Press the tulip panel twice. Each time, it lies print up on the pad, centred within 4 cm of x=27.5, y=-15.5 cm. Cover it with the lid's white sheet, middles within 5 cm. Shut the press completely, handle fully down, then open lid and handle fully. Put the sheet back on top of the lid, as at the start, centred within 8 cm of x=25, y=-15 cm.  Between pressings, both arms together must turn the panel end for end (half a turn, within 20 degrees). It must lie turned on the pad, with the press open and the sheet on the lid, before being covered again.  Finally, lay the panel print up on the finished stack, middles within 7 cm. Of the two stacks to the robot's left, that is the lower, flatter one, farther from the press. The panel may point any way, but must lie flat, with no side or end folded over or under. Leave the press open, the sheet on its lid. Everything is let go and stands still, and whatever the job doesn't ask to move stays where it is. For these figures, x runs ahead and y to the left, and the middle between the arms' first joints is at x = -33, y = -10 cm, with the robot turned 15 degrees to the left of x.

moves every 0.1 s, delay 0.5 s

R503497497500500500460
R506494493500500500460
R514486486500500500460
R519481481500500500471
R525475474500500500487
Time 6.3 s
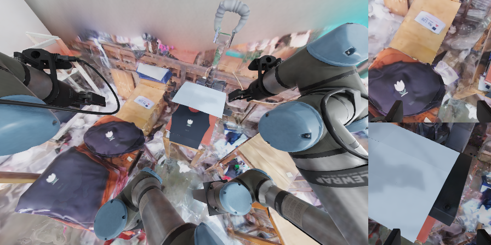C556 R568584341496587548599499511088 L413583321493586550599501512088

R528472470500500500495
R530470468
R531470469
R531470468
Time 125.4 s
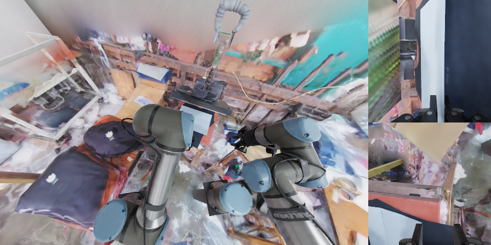C556 R578634309487595527466521408040 L517677361533534588488594468010

L499494498
L499488497
L495477489499500500491
L493470483498500500491
L488463471496501501491
L486461465494501502491
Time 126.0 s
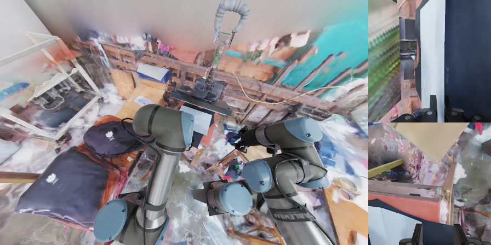C556 R578633309487595527466521408040 L517677361533534588488594468010

L483461459493502503491
L483462457493501503491
L485461456493501503491
L488460456494501502491
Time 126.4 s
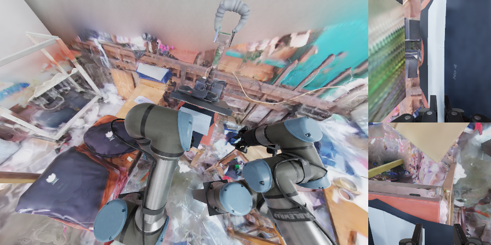C556 R578633309487595527466521408040 L515669356533536587487593466010

L492457458494501502491
L494457458494501502491
L496454459494500503491
L495454460495500503491
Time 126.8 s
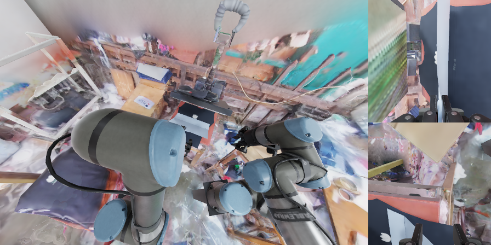C556 R578633309487595527466521408040 L509655341533545583484589458009

L496450467497500502491
L496448472
L497444481502500499491
L497442486504500498491
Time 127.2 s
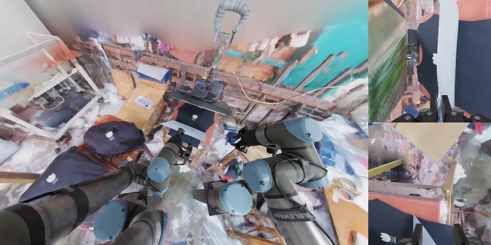C556 R578633309487595527466521408040 L506640325533553578480585451009

L497439492506500497491
L497439493507500497491
L499439499508500497491
L501440504509500496491
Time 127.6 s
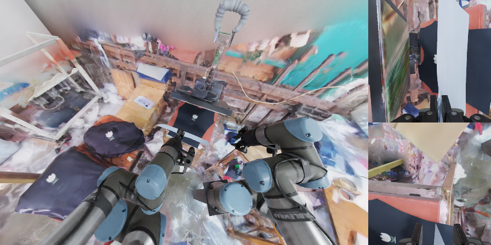C556 R578633309487595527466521408040 L505622314531557576479582447009

L504442515511500495491
L505444521513500495491
L508449530513500495491
L510453535512500495491
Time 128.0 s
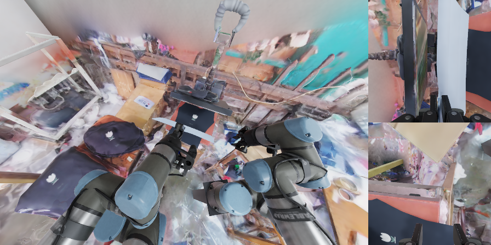C556 R578633309487595527466521408040 L504601310533550580481587454009

L514458541511500495491
L515460544511500495491
L515466541509500496491
L512470537508500497491
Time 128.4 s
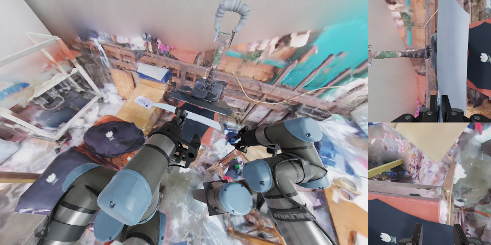C556 R578633309487595527466521408040 L506577317536534587487594469009

L509479525505500498491
L506485518504500498491
L503493508
L501496503
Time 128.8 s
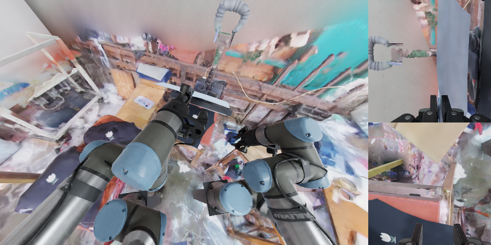C556 R578633309487595527466521408040 L510564331537521590492598480009

hold
hold
hold
hold
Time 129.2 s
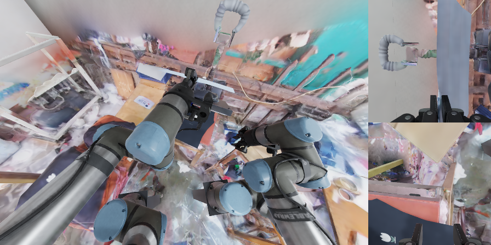C556 R578633309487595527466521408040 L513557340538514591495599487009

L501501502
L503507508
L505516515501500500491
L507525522502500499491
L509535526503499499491
L510543528503500499491
L510550527503500499491
L508554524503500499491
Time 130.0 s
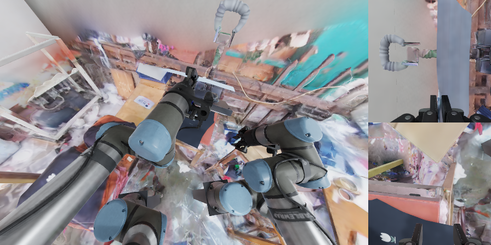C556 R578633309487595527466521408040 L514558342538513592495599487009

L507557519503500499491
L506557514503500499491
L505556509503500499491
L503552505503500499491
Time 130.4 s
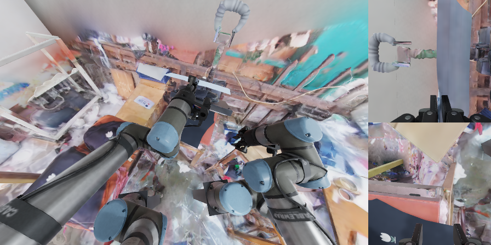C556 R578633309487595527466521408040 L517573353538509592497600492009

L501546501503500499491
L500538498
L500529497502500499491
L500518497
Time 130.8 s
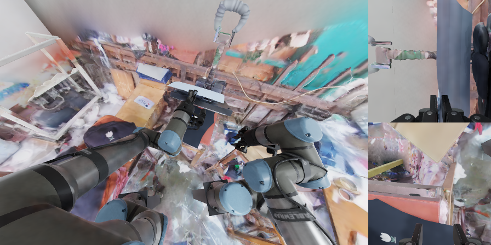C556 R578633309487595527466521408040 L520590358538505592498600496009

L500509499
L500503499
hold
hold
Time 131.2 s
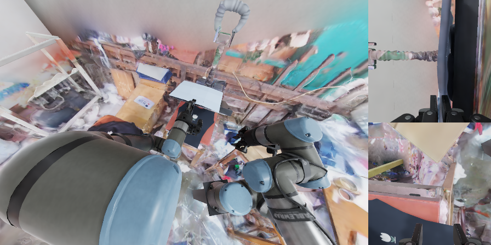C556 R578633309487595527466521408040 L520607358538500592500600500009

hold
L500501500500500500525
L500501500500500500525
L500500500500500500525
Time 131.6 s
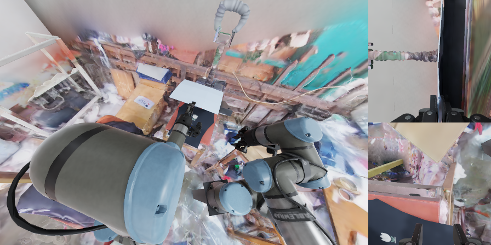C556 R578633309487595527466521408040 L520609358538500592500600500009

L500500500500500500515
hold
hold
hold
hold
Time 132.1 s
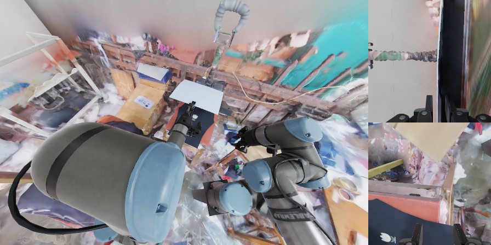C556 R578633309487595527466521408040 L520609358538500592500600500024

L495498487498500501500
L483497458495500502500
L473499430493500503500
L475502434494500503500
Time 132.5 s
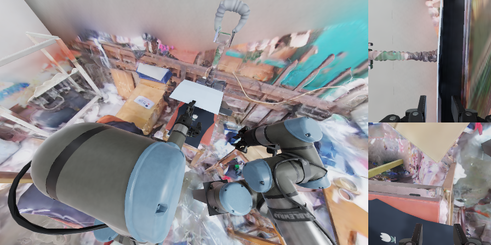C556 R578633309487595527466521408040 L520609358538500592500600500034

L487502464496500502500
L497500491
hold
hold
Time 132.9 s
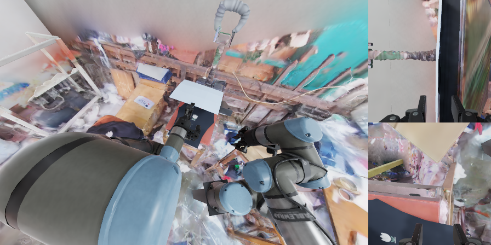C556 R578633309487595527466521408040 L517609349538504592499600496034

hold
hold
L499501503
L498505508498499499500
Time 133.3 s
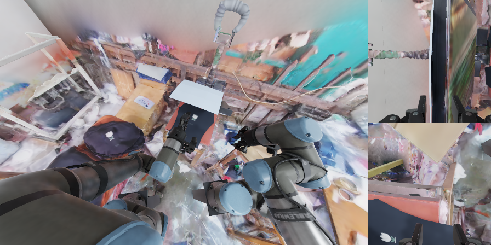C556 R578633309487595527466521408040 L512610336538509592496600491034

L496512515494499499500
L493519523490498498500
L488524530487498497500
L485529535484497496500
L480534538481496495500
L476537539479494493500
L470540539477493491500
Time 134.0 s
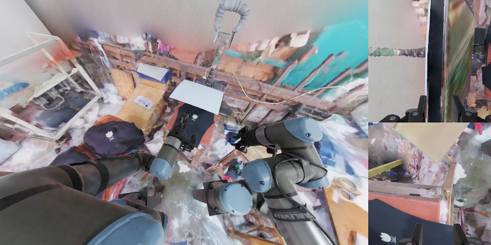C556 R578633309487595527466521408040 L511613340537513592498599487034

L466541538476492490500
L462541535475492488500
L459540531475490487500
L457538526474489485500
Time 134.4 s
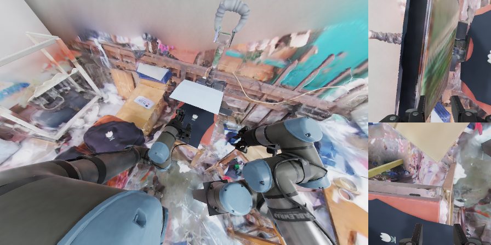C556 R578633309487595527466521408040 L505623352534531589504594466034

L456535521474488484500
L455531516475487482500
L456527512476486482500
L458522508478486482500
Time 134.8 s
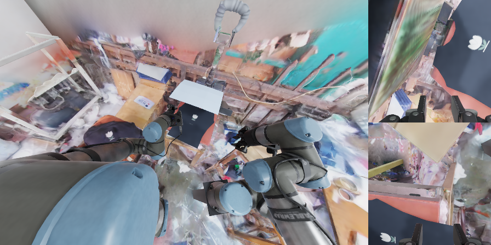C556 R578633309487595527466521408040 L492638366531552579520578441034

L460517505479486482500
L463514502481486482500
L466510500483487483500
L471507499485488485500
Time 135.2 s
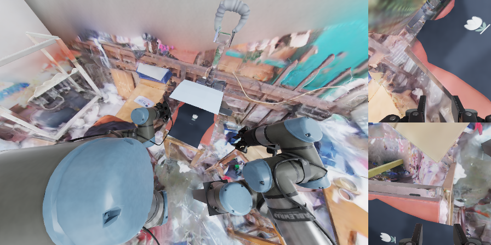C556 R578633309487595527466521408040 L476651373533569564545548425034

L475504499487490487500
L480502499490491489500
L485501499493493491500
L491501499496496495500
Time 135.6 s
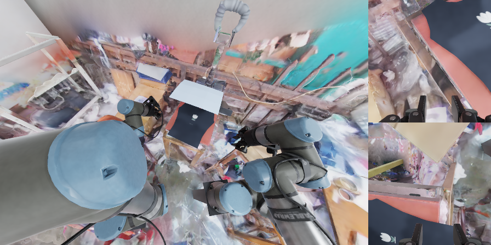C556 R578633309487595527466521408040 L460658375541577550568511427034

L496501500498499498500
hold
hold
hold
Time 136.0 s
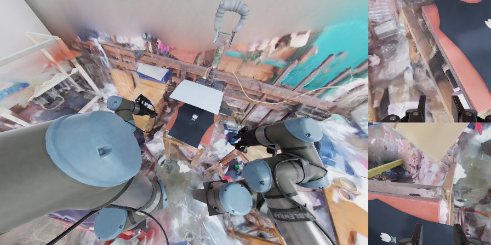C556 R578633309487595527466521408040 L452659374546577544576491436034

hold
R500501501
R498504504500502500500
R496509508499504499500
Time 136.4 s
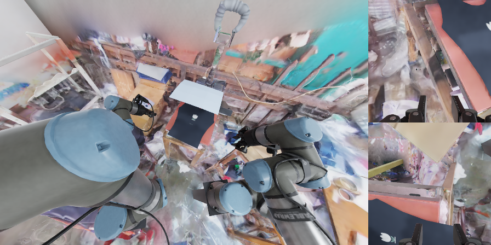C556 R578633309487595527466521408040 L451659374547577543576489437034

R493514512498506498500
R490517515498508498500
R487520518498510498500
R483522520498511497500
R481524522499512496500
R477525522501512496500
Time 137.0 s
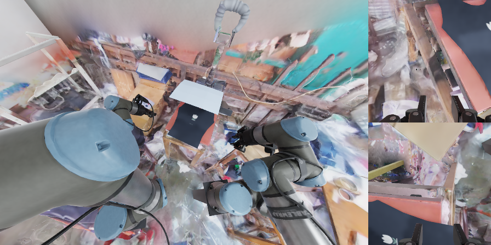C556 R577636312489596526462521410040 L451659374547577543576489437034

R475525522502513497500
R473525520503513498500
R472524519505514498500
R470523516506513498500
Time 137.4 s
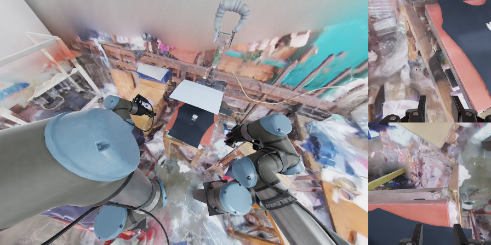C556 R573642318495597526452520414040 L451659374547577543576489437034

R469520515507512499500
R470518512507511500500
R472516510508510501500
R474514507507509501500
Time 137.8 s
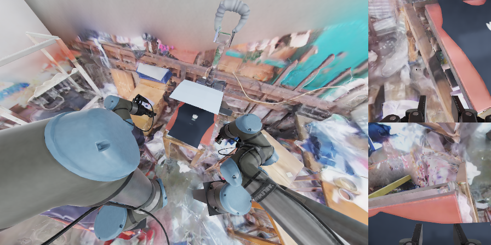C556 R563651326503596529440524424040 L451659374547577543576489437034

R477511506507507502500
R480509504506506502500
R486506503504504501500
R491504501502503500500
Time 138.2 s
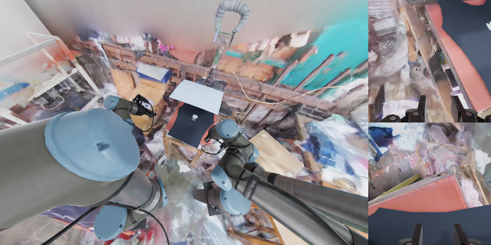C556 R552659331508593536429531437040 L451659374547577543576489437034

R496502501
R498500500
hold
hold
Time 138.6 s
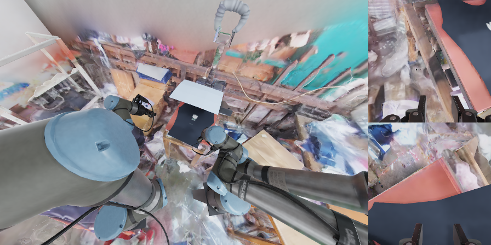C556 R544662333510590543423534446040 L451659374547577543576489437034

hold
hold
R497499502500501501500
R490497507501505503500
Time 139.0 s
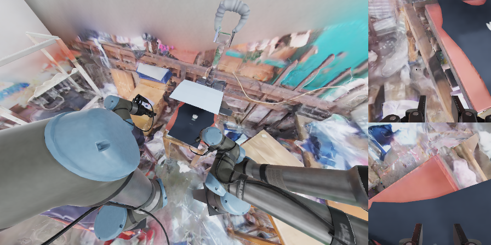C556 R543663333511589544422535448040 L451659374547577543576489437034

R478494515501510506500
R466492524501515509500
R456494531500519512500
R448499538501523514500
R443506543501526514500
R440514547501528514500
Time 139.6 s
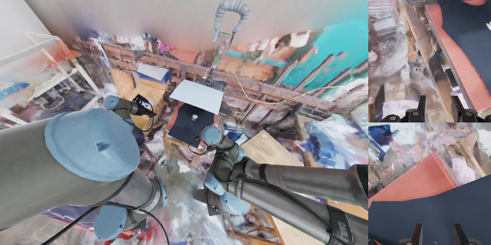C556 R541663335511589544419534451040 L451659374547577543576489437034

R441522549500528515500
R444530549501527515500
R449535547501525514500
R456537541501523512500
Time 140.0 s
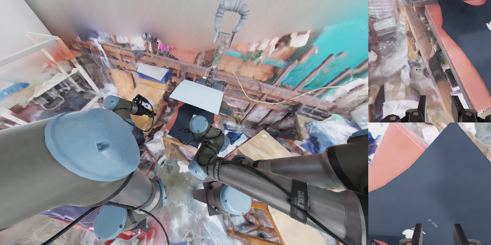C556 R524661346508590542406521474040 L451659374547577543576489437034

R465535534500519510500
R474530526500515508500
R484520517500509505500
R493509508500504502500
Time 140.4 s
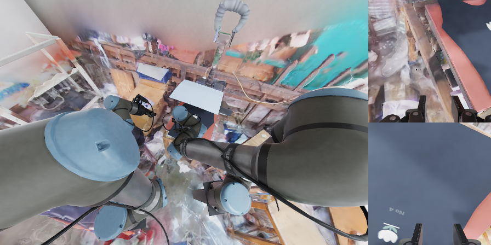C556 R503670364506591541400503508040 L451659374547577543576489437034

R499502502
hold
hold
hold
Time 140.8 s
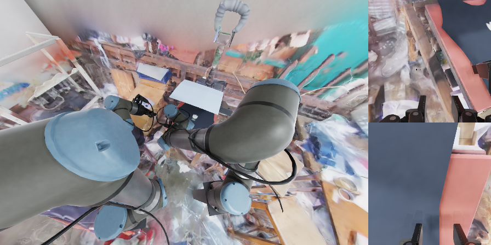C556 R491682375504592540405491531040 L451659374547577543576489437034

R500501501500500500488
R500502500500500500488
R500503500500500500489
R500503500
R500503500
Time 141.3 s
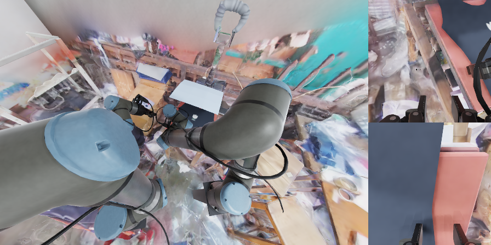C556 R489683377504592540406490533040 L451659374547577543576489437034

R500500500
R500500500
R500499500
R499498500
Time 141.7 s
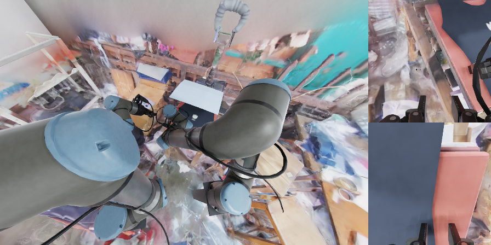C556 R489684377504591540406490533028 L451659374547577543576489437034

R499498500
R499498500500500500472
R499498501500500500472
R499499501500500500474
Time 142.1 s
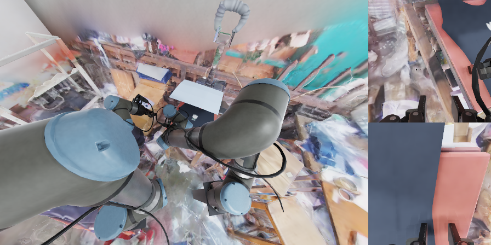C556 R489684377504592540406490533028 L451659374547577543576489437034

R500499500500500500490
R500499500500500501491
R500500500500500500491
hold
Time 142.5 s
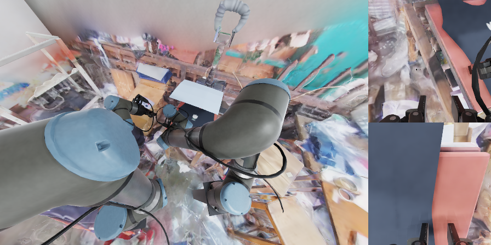C556 R489684377504592540406490533010 L451659374547577543576489437034

R501501501
R499502501
R499502501
R500500500
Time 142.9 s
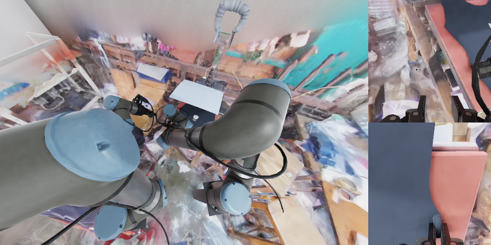C556 R489683377504592540406489533009 L451659374547577543576489437034

R500500500
hold
hold
hold
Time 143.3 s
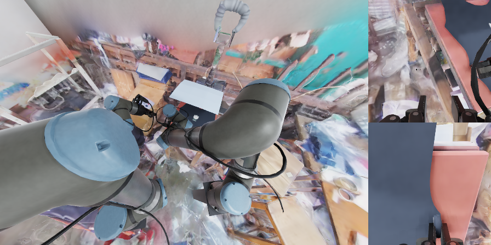C556 R489684377504592540406490533009 L451659374547577543576489437034

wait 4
R500501497500498501491
R501501489500492504491
R502501478500485507491
R504499470501480509491
R504498470502480508491
R504497478502486506491
R502498489501493502491
R501498497
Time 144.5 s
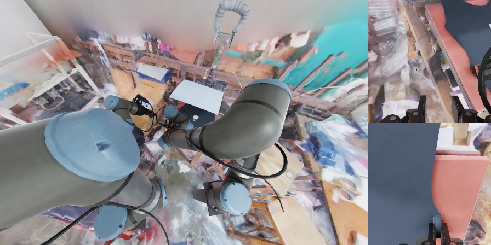C556 R489684375499592540405487527009 L451659374547577543576489437034

hold
hold
hold
hold
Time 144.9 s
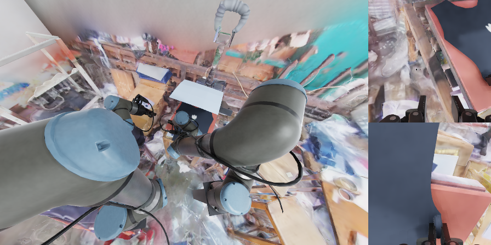C556 R490683366482590540403478506009 L451659374547577543576489437034

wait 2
L500500501499499499500
L501502506496498498500
L503505512492497497500
L506509519487496496500
L508512524483495495500
L511514528479494495500
L515516529476493496500
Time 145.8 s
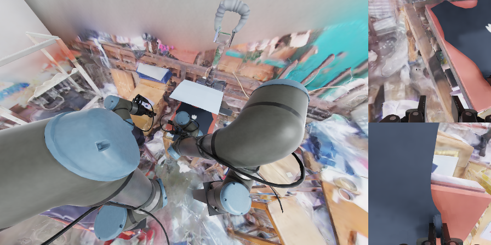C556 R490683365482590540403478505009 L451659374548577543577488437034

L520518528473492497500
L524519527471491498500
L528519524469491500500
L532520521468491503500
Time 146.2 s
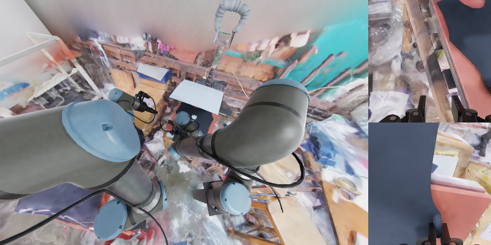C556 R490683365482590540403478505009 L454663383550581530579471447034

L535520515468492505500
L537519510469492507500
L538517505470493509500
L537515500472493511500
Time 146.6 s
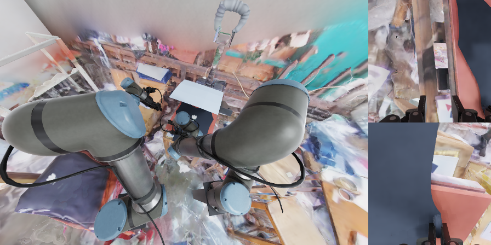C556 R490683365482590540403478505009 L460669392551586508582454466034

L536513495474495512500
L533511491477496512500
L530510490480497512500
L525507489483497511500
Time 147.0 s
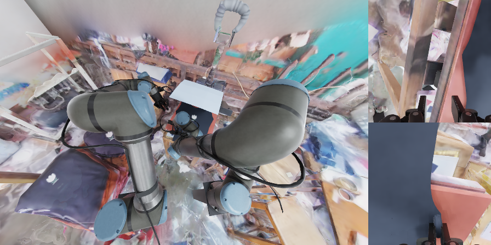C556 R490683365482590540403478505009 L473676397546586478588452495034

L520505489486498510500
L515504491490499508500
L509503495494500505500
L505501498497500502500
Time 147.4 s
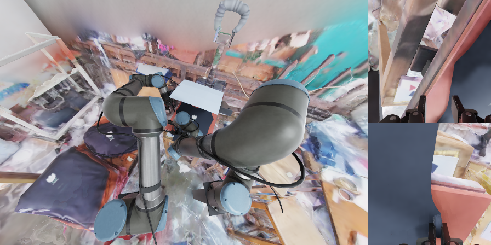C556 R490683365482590540403478505009 L487681395534580451594470516034

hold
hold
hold
hold
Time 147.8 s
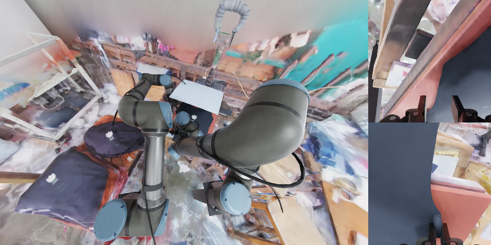C556 R490683365482590540403478505009 L493682392527576441596482521034

L500502500500500500494
L500503500500500500494
L500503500501500500494
L500503499
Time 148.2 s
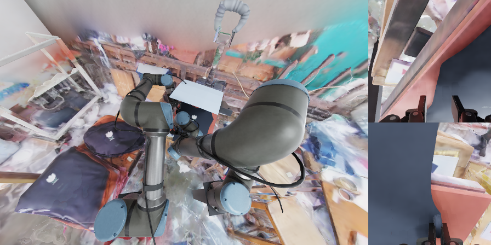C556 R490683365482590540403478505009 L493682392527575440596483521034

L501502499
L501501500
L501501499
L500502499
L500502499
